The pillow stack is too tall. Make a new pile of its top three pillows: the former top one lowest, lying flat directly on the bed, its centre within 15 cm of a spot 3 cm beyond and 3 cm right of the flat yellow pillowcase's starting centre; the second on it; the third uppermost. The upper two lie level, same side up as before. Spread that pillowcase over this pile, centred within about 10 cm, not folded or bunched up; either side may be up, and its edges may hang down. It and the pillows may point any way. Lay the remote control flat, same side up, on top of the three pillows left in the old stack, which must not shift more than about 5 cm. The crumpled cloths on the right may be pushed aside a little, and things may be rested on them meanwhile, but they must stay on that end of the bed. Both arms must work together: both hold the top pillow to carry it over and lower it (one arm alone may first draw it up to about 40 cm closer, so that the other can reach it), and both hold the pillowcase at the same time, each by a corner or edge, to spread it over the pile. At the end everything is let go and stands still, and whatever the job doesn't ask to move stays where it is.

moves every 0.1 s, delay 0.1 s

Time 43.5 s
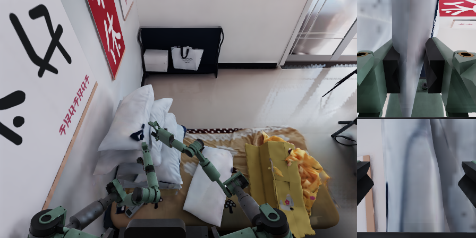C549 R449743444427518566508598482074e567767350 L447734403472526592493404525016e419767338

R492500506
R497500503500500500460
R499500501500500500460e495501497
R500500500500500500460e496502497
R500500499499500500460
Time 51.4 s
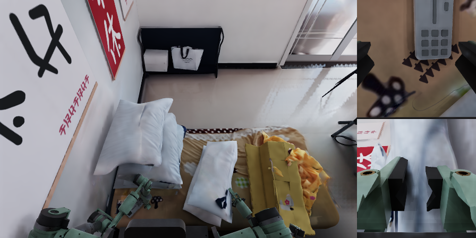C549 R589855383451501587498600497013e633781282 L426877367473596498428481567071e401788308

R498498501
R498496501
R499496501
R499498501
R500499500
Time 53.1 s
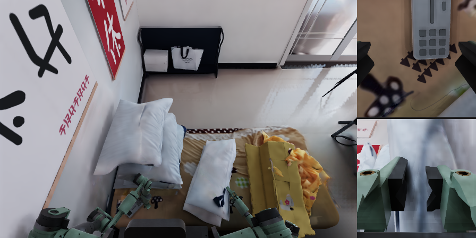C549 R588861388451506587506600496013e629783287 L426877367473596498428481567071e400788309

R500504500
R501503499
R501503499
R500503499
R500503499
R501502500
hold
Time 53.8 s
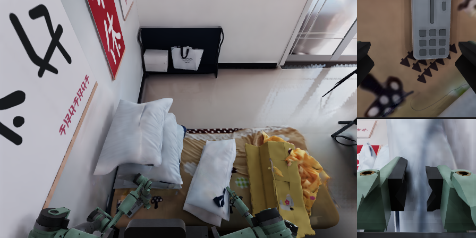C549 R588861389452506587505600495014e629783287 L426877367473596498428481567071e400788309

hold
hold
hold
R500501500499500499490
hold
R500502499499500500514
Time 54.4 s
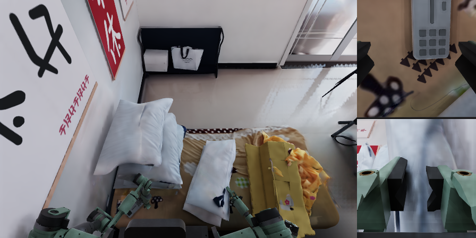C549 R588862389452508587505600494014e629783287 L426877367473596498428481567071e400788309

R500503500499500500507
R500504500499500498523
R499502500500500498517
R499502501500500498531
R499502501500500498521
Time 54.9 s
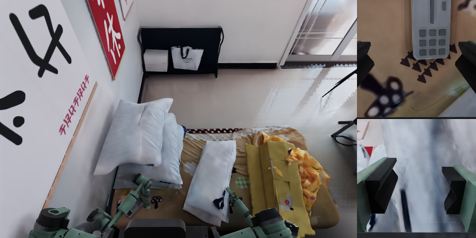C549 R588865388452511587505599490039e629783287 L426877367473596498428481567071e400788309

R501502498500499498532
R502502496500499497521
R508500487500500497515
R513499477
R517499471
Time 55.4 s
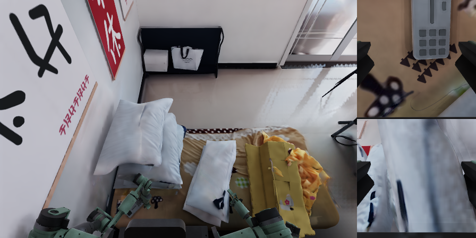C549 R589867383451514586506599488073e631782284 L426877367473596498428481567071e400788309

R518498469
R516486477501499498500
R514474487501498498500
R507457500502496498500
R498444512503495498500
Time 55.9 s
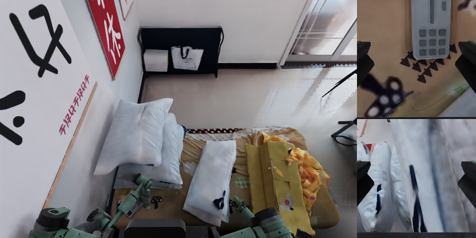C549 R597860372450514585506599487073e641775276 L426877367473596498428481567071e400788309

R484443520504494498500
R471448524503494499500
R458456528503494500500
R451463529503494500500
R445468529503495500500
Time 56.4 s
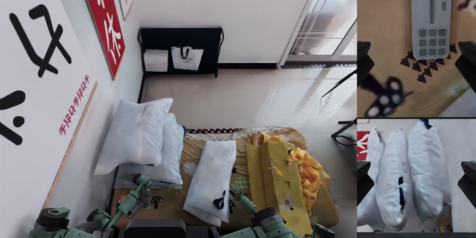C549 R581833385441510580506599492073e655763279 L426877367473596498428481567071e400788309

R442471530503495500500
R442473528503495501500
R440474528503496501500
R439473526502496500500
R440471525502496500500
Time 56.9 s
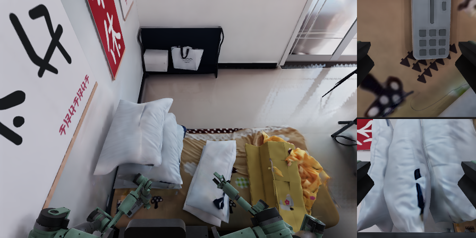C549 R551821400435507576504600494073e649769291 L426877367473596498428481567071e400788309

R440469525502497500500
R440468523502497500500
R442467521502497499500
R442465520502497499500
R441463519502497500500
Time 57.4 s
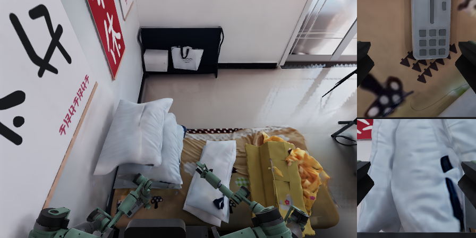C549 R524808412432506573503600495073e637776303 L426877367473596498428481567071e400788309

R442462518502497499500
R442460517502497499500
R443459515501497499500
R447461513501497499500
R450461512502497499500
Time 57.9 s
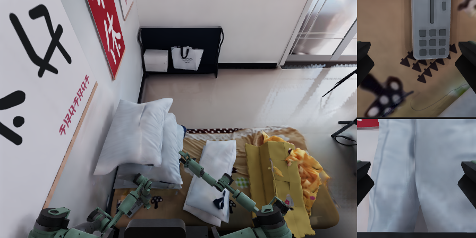C549 R492788423428506569503600494073e618781318 L426877367473596498428481567071e400788309

R466473507502498498500
R481482503502498499500
R493492500
R498496498
R500497498
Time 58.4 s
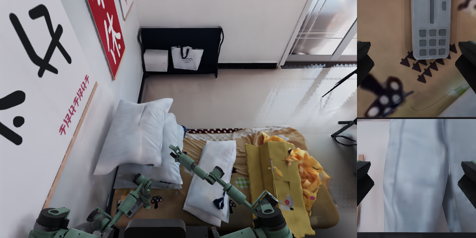C549 R481779425427505568502600495073e608782326 L426877367473596498428481567071e400788309

R500497498
R500497498
R500497498
hold
hold
hold
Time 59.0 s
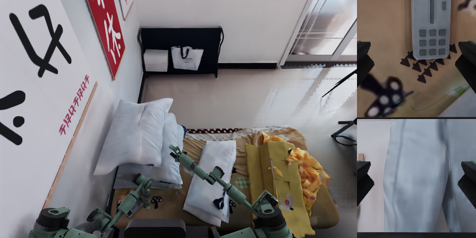C549 R481779425427505568503600496073e608782326 L426877367473596498428481567071e400788309

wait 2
R498500502 L496505501
R496500504 L492509501500499500500
R489500510 L484517503
R482501516 L479524504500498500500
R478500520 L477526503
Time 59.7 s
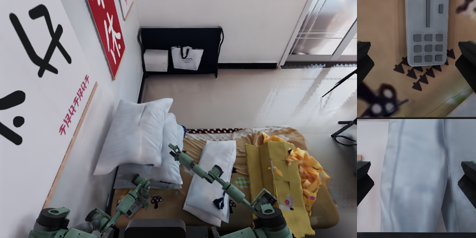C549 R478780429427506568504600496073e605780330 L420884368472596497427481565071e397788310

R477500521 L480525503500498501500e486500509
R476499521 L486523502e489499509
R476500520 L491519502
R477499519 L493519500
R479499519 L494519499
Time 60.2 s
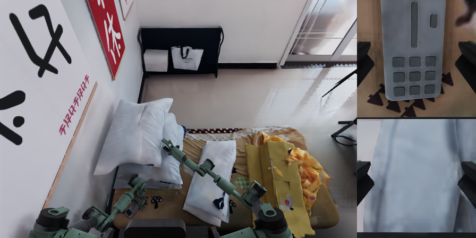C549 R466781440427506568504600496073e594777339 L413896368472596496426481564071e393788313

R485499513 L496514500
R492499507 L498509500
R497499503500500500460 L499504500500500500480
R499500501500501500460 L500501500500500500480
R499500500500500500460 L500500501500500500484
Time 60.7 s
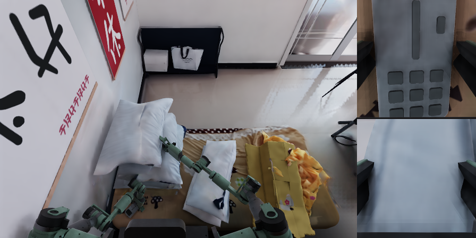C549 R462781444427506568504600496055e589775344 L411900367472596496426481564067e393788314

R500500500500500500460 L500500500500500500488
R500499500501500500471 L500500500500500500488
R499500499500500500473 L500500500500500500488
R500500500500500500474
R500500500500500500474
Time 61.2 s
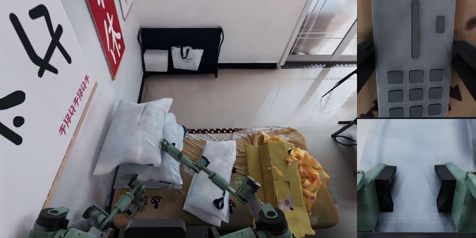C549 R461781444427506568504600495026e589775343 L411900367472596496426481564065e393788314

R500500500500500500475
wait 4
R503497500501500501490
R505494500502500502490
R511486500505500505490
R519480500507500507490
R531479500506501506490 L501498500
R541481501504501505490 L502496499
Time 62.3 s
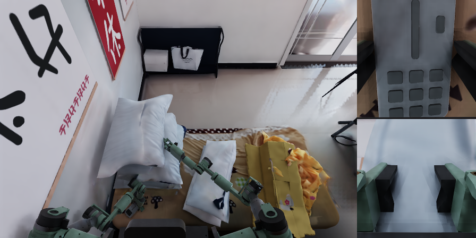C549 R469775443427495568496600504026e597775341 L411900367472596496426481564065e394788314

R549485502502501503490 L506489498500499500490
R554485502 L510483497500497500490
R556485502501502501490 L512480496500497500490e498501499
R557486504 L512480496500497500490e498501500
R557489500501501501490 L511477495500501501490
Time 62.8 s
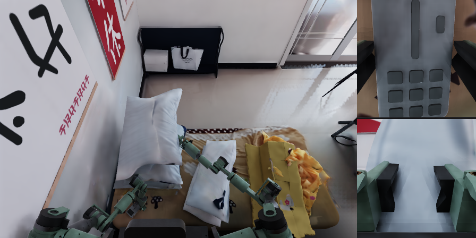C549 R496768444429491570494600507024e619771337 L416892366472596495423481561065e394788312

R558491498501501501490 L511475494501505503490
R558499491501502502490 L509470491504517509490
R558506486 L506466488505528514490
R558510484 L507460487505533516490
R559511483500502500490 L506455488506535518490
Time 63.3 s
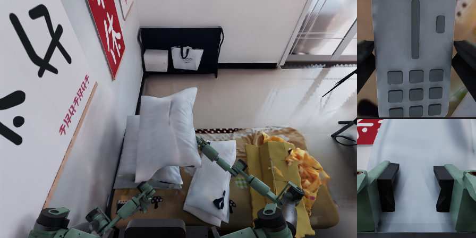C549 R524768440430489571492599508024e640763329 L420876363459590511448466579065e395790307

R559512482 L507449491505533518490
R559512482 L507445494504531517490e493501504
R559512483501502499490 L507442500503525514490e493499514
R559512483 L505441505503521512490
R557514481501502499490 L506441510502516509490
